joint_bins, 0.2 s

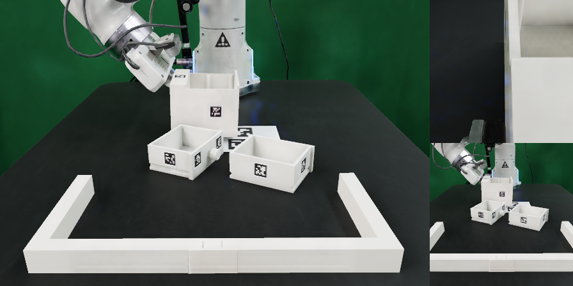R joints -25 9 -15 -163 47 130 51, 212 -96 82, 0 68 -73, 100 -2 -2, 4. Camera 1018 -33 296, -92 1 -39, 2 100 -2

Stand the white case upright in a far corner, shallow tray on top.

134 110 136 129 104 126 146 0
